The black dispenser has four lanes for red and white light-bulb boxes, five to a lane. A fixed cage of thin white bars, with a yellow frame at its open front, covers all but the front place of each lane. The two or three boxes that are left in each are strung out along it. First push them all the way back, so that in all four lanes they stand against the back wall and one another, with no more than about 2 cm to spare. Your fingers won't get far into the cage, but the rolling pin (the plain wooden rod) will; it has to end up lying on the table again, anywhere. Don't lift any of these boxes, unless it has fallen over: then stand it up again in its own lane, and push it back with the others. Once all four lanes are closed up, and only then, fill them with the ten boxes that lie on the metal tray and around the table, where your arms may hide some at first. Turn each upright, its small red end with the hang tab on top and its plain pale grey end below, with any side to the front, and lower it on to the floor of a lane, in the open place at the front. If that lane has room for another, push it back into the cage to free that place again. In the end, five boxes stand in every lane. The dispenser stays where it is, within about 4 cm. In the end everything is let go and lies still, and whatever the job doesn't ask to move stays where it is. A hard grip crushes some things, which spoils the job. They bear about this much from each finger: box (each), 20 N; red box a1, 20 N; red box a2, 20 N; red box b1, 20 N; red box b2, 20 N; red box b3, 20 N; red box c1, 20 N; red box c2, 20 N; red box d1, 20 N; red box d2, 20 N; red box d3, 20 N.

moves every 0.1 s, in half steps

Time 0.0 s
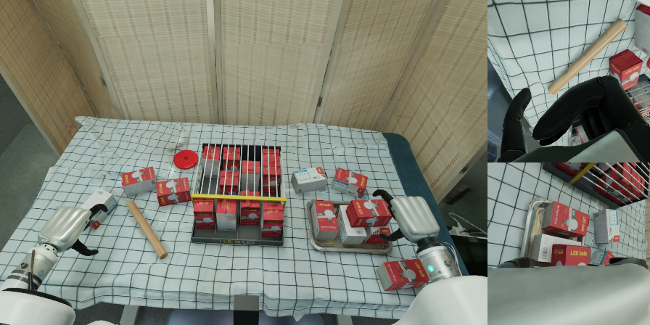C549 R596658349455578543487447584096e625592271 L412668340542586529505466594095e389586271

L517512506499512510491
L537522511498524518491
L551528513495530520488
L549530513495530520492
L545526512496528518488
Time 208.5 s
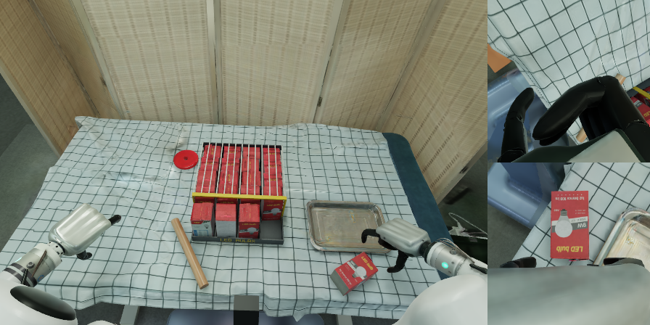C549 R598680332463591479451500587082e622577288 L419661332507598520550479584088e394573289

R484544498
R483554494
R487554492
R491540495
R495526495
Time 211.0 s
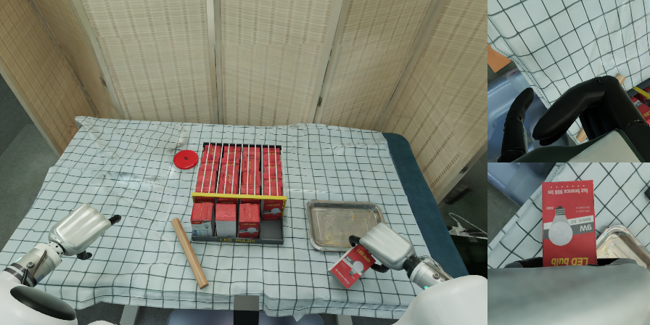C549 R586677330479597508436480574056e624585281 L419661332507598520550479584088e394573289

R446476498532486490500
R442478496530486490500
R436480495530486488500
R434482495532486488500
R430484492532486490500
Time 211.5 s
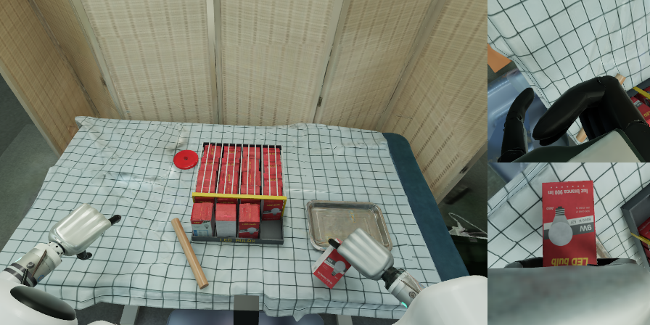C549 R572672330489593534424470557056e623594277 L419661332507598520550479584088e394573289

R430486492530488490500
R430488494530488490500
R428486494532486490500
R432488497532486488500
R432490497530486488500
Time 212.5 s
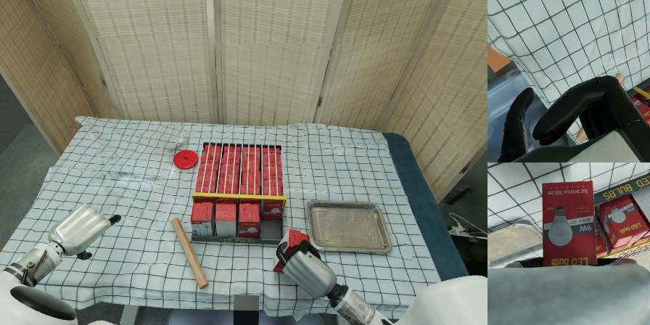C549 R542668330497563577406471520056e613615277 L419661332507598520550479584088e394573289

R451496519530486484500
R458498528533488482500
R461500535531488482500
R477500549520490489500
R487500561511494493500
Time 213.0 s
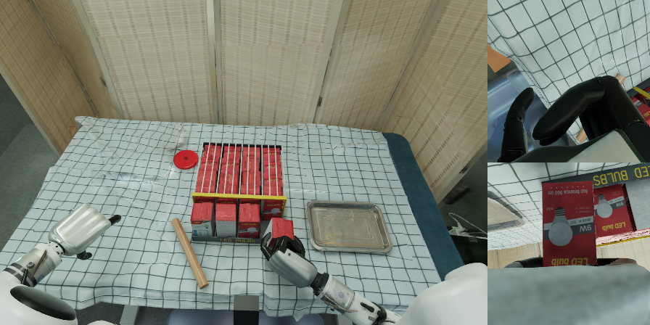C549 R532668339495543590402482503056e606619284 L419661332507598520550479584088e394573289

R497500564506500497500
R499502563
R500504561
R500504555
R498500532
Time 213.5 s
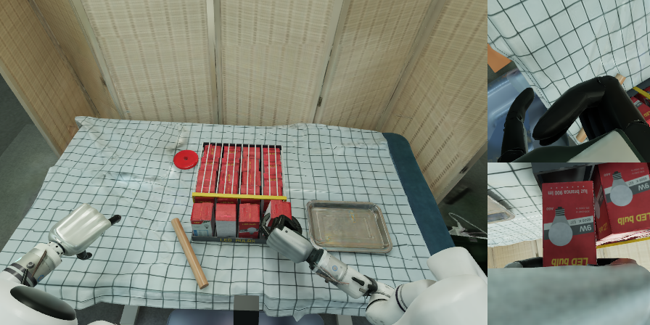C549 R533669353496542591402483503056e601620291 L419661332507598520550479584088e394573289

R498512514
R497524506
R498518502
R496512499
R498514500
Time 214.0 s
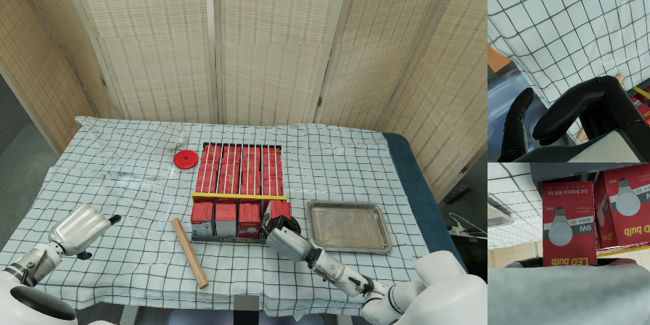C549 R533673355496541591402483503056e597624290 L419661332507598520550479584088e394573289

R496516497
R496514497
R498512498
R498512500
R498512498
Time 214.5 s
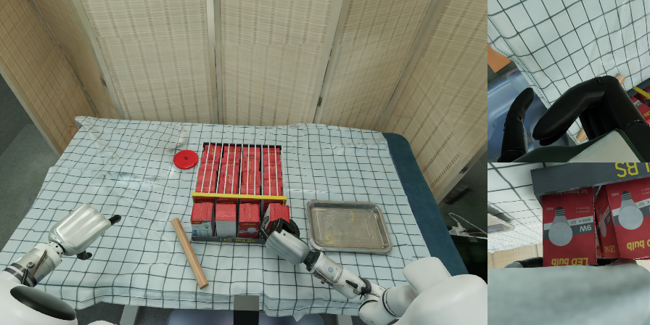C549 R533677355496541591402483503056e593627289 L419661332507598520550479584088e394573289

R498508498
hold
hold
hold
hold
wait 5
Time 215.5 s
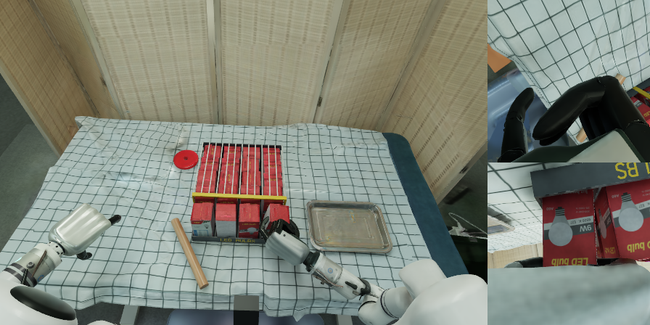C549 R533677355496541591402482503056e592628288 L419661332507598520550479584088e394573289

R498502500498498500515
R498502500498498500515
R498502498500500500506
R503492505
R503492505
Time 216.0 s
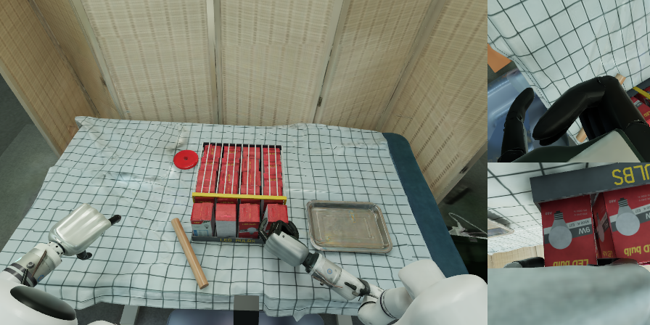C549 R532678354495542591402483503061e592628288 L419661332507598520550479584088e394573289

R503496505
R505474493
R508450483
R534444462498498502514
R558446447500498502514
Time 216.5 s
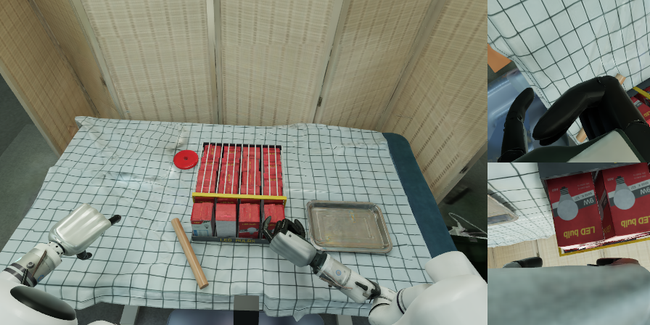C549 R536669349495540591402482502068e602621289 L419661332507598520550479584088e394573289

R555464453500500500515
R541480467498500500511
R528490476498500500507
R523492481
R518494484
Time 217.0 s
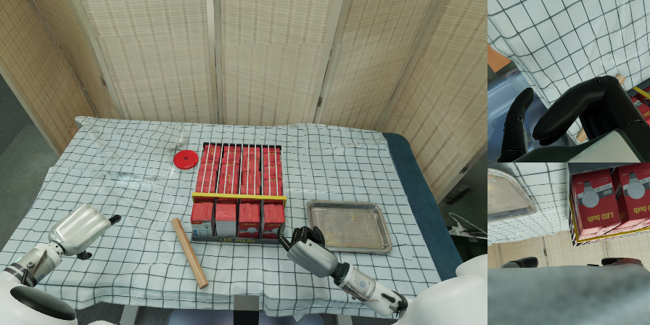C549 R545664342495541591402482503078e610615285 L419661332507598520550479584088e394573289

R516494488
R512496489
R510496489
R510496489
R512496489500500498500
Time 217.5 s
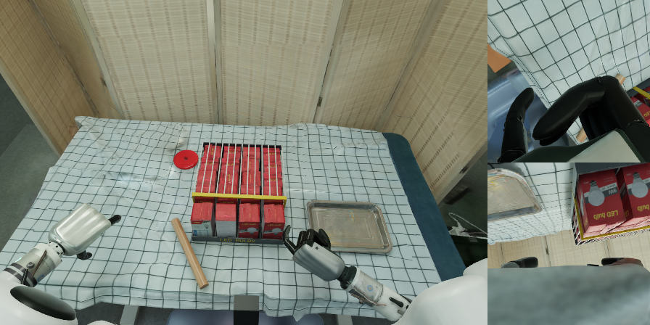C549 R547663340495541591402482503078e612613284 L419661332507598520550479584088e394573289

R509496491
R505498495
hold
hold
hold
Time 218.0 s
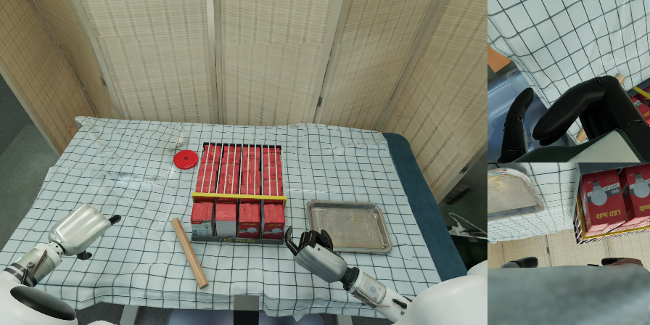C549 R548663339495541591402483503078e612612283 L419661332507598520550479584088e394573289

hold
hold
hold
hold
hold
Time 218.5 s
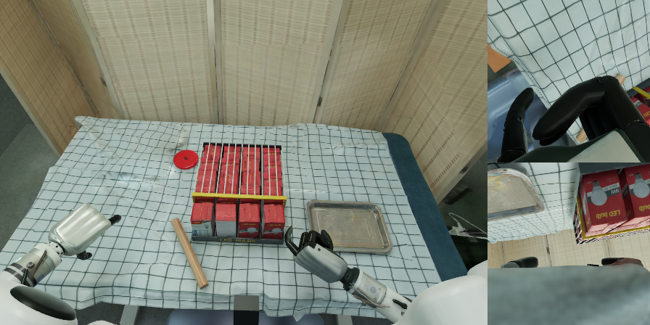C549 R548663339495541591402483503078e612612283 L419661332507598520550479584088e394573289

hold
hold
hold
hold
hold
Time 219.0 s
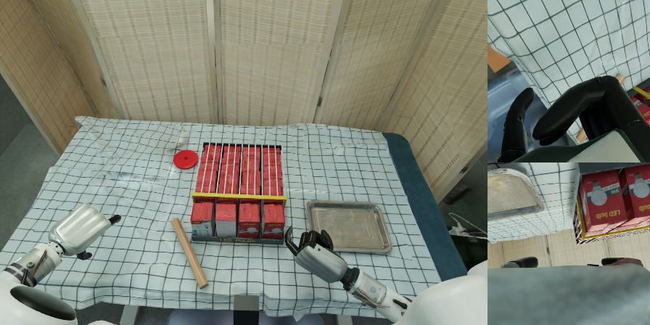C549 R548663339495541591402483503078e612612283 L419661332507598520550479584088e394573289

done
